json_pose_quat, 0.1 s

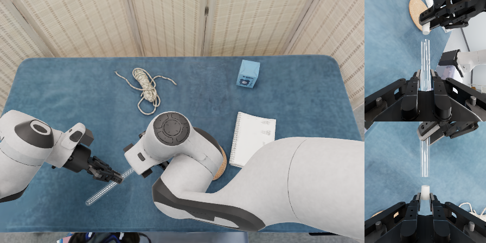R 426 117 128, 10 25 -96, 72 65 24, 18. L 348 220 125, -25 -73 -63, -50 -46 73, 19. Camera 226 0 867, 40 4 -92, 7 -100 -1
{"right": {"position": [0.426, 0.117, 0.128], "rotation": [0.005, -0.396, -0.908, -0.134], "gripper": 0.018}, "left": {"position": [0.348, 0.220, 0.125], "rotation": [0.428, 0.854, -0.294, 0.003], "gripper": 0.019}}

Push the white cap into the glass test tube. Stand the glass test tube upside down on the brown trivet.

{"right": {"position": [0.425, 0.118, 0.128], "rotation": [0.007, -0.396, -0.908, -0.136], "gripper": 0.000}, "left": {"rotation": [0.428, 0.854, -0.294, 0.002], "gripper": 0.000}}
